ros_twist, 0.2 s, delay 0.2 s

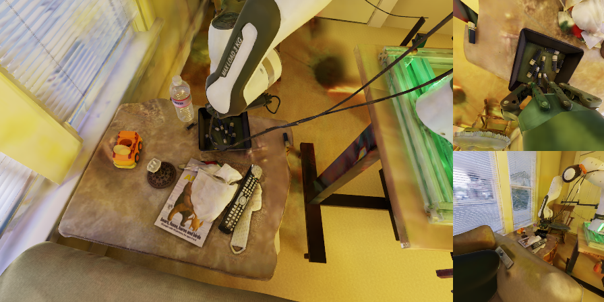R 537 -71 73, 1 -1 -100, 90 44 0, 24. Camera 496 383 721, 4 -45 -89, -100 -9 0

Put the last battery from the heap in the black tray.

twist: {linear: {x: -0.263, y: 0.035, z: -0.005}, angular: {x: 0.00, y: 0.00, z: -0.41}}
gripper: {position: 0.050}
